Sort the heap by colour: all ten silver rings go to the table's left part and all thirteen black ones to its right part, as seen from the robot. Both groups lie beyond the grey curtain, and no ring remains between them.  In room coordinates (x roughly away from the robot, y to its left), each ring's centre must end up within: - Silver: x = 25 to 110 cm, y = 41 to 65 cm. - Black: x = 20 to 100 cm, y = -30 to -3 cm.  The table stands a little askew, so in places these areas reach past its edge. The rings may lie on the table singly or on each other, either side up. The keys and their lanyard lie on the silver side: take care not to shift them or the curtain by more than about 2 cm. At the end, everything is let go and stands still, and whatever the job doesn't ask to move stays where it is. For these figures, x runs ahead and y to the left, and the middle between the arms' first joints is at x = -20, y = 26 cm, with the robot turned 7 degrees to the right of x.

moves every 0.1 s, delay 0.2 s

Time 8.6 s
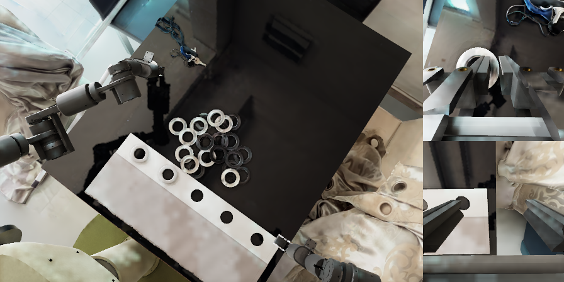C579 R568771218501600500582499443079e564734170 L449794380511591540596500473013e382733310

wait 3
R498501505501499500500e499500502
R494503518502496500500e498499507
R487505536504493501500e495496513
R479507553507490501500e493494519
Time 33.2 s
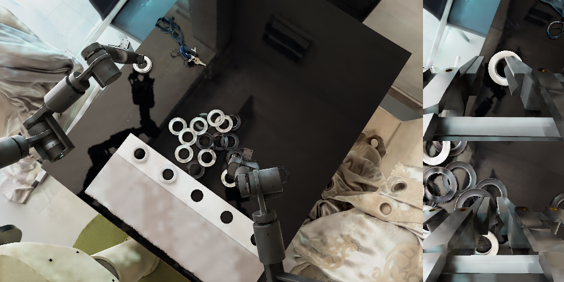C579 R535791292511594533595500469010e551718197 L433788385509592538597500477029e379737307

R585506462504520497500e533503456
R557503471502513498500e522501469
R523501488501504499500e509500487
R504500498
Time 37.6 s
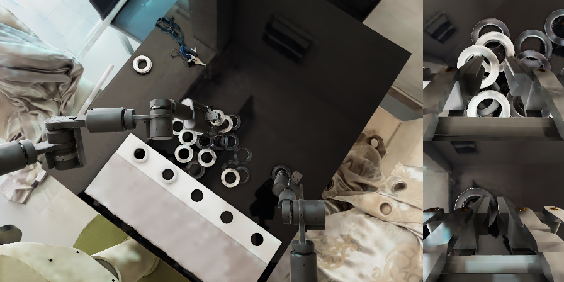C579 R573796278524591534581500442010e566721180 L510795325546589508518499402029e402720302

hold
hold
hold
hold
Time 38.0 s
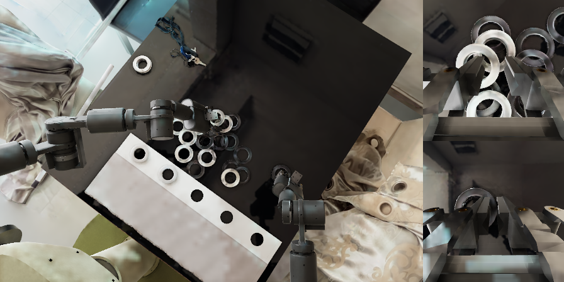C579 R573796278524591534581500442010e566721180 L510796325546589508518499402029e402720301

R500500500500500500521 L501500500501500500495
R500500500500500500521 L501500500501500500495
R500500500500500500516 L500500500500500500495
L500500500500500500495
L500500500500500500495
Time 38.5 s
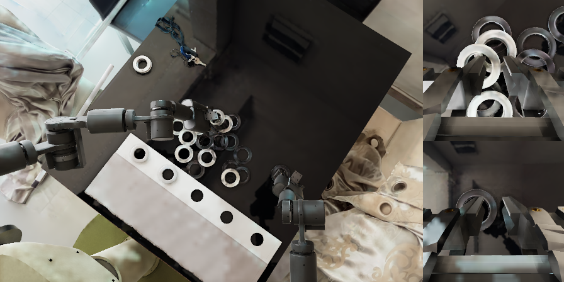C579 R573796278524591534581500442027e566721180 L510796325545589508518500402024e402720301

L500500500500500500495
L500500500500500500495
L500500500500500500495
L500500500500500500495
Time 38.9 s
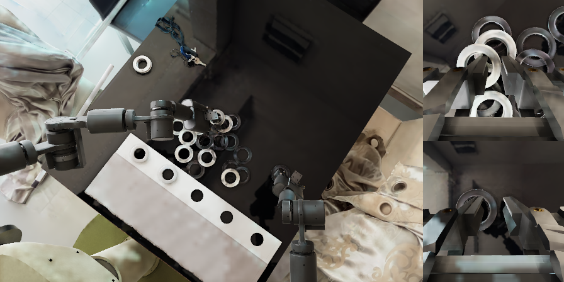C579 R573796278524591534581500442028e566721180 L510796325545589508518500402018e402720301

L500500500500500500495
L500500500500500500495
L500500500500500500495
R500494500 L500494500500500500508
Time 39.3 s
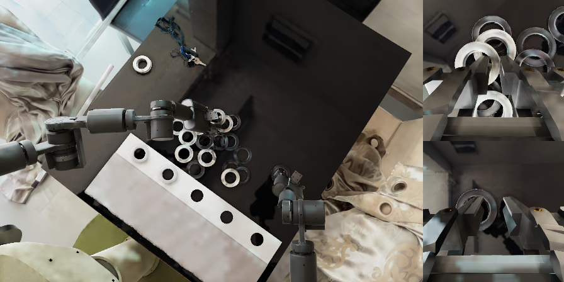C579 R573796278524591534581500442028e566721180 L510796325546589508518500402014e402720301

R500488500 L500489500
R500486500 L500488500
R500486500 L500487500
R500490500 L500492500
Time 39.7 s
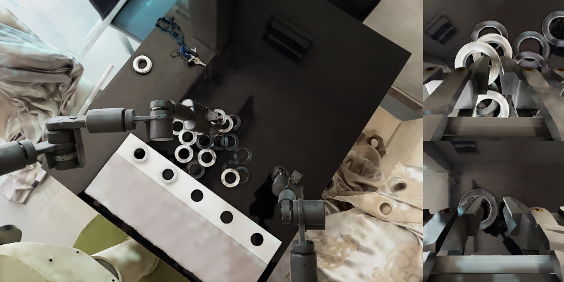C579 R573795278524591534582500442028e566720180 L511794324546589508517500401014e402719302

R500496500 L500497500
hold
hold
hold
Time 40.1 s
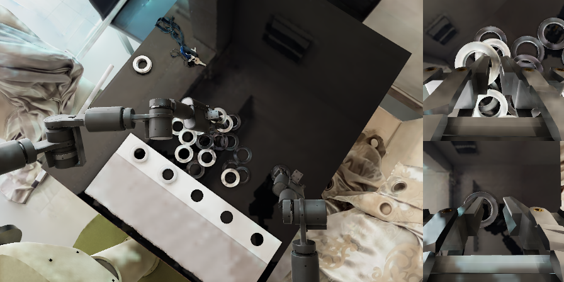C579 R572791278524591534582500442028e566718180 L511790324546588508517500401014e402719302

L498500501499498500500e500502499
L493499506499494501500e498507498
L485499514498488501500e495514496
L475498523497481501500e492521494
L463499534497475502500e490525491
L450501544497469503500e489527488
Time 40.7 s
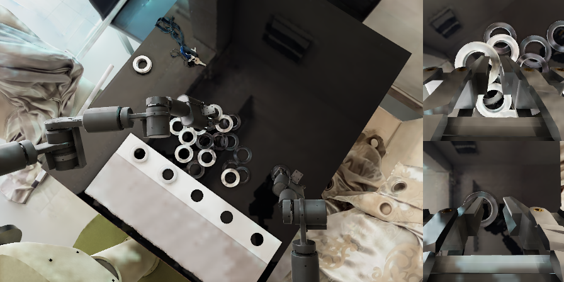C579 R572791278524591534582500442028e566718180 L506789329544589512531498405014e401723301

L435504549497463503500e487529486
L420507550497460504500e485529485
L409511545497459504500e485527484
L405512535497459504500e486524484
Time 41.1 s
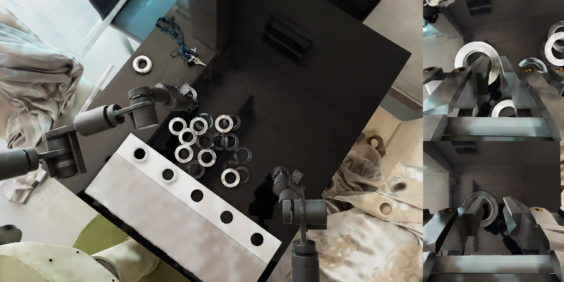C579 R572791278524591534582500442028e566718180 L482790348531591526573495432014e396734296

L411513523497464505500e489519486
L429510513497472505500e492513489
L456506505498483503500e495507494
L483502502500494501500e498504497
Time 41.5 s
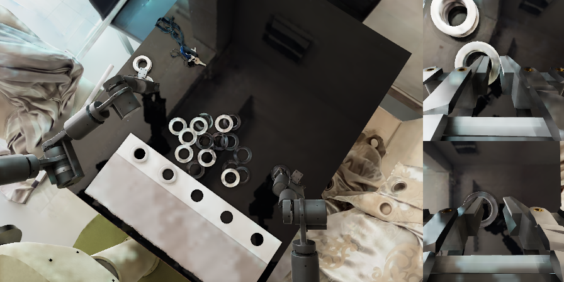C579 R572791278524591534582500442028e566718180 L445795361508594533598498482014e390743290

L497501500
hold
hold
hold
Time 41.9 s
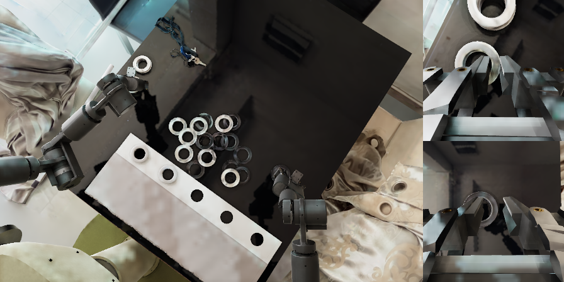C579 R572791278524591534582500442028e566718181 L437796361503594533600500492014e390745289

R491502506499497500500e496501507
R468506522498490501500e484501522
R440509538496481503500e471501537
R424508544496476503500e462500544
R426506537497478502500e463499539
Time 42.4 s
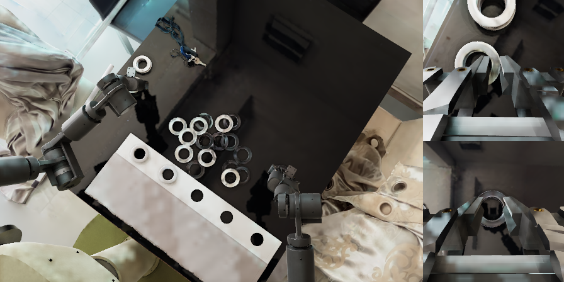C579 R564792283520592533587499451028e562719186 L437796361503594533600500492014e390745289

R448503523498486501500e474498525
R478501509499495501500e488498511
R494500503
hold
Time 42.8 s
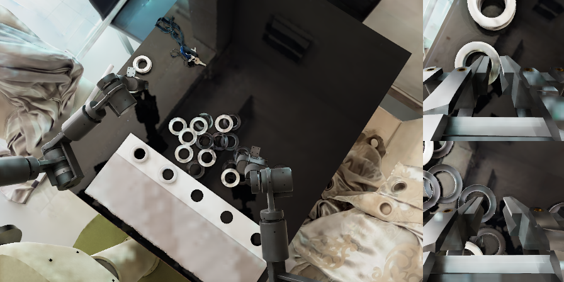C579 R538795296508594533597500475028e550718199 L437796361503594533600500492014e390745289

hold
hold
R501501502 L500501500
R502502503 L500502500
R502503503 L500503500e489501512
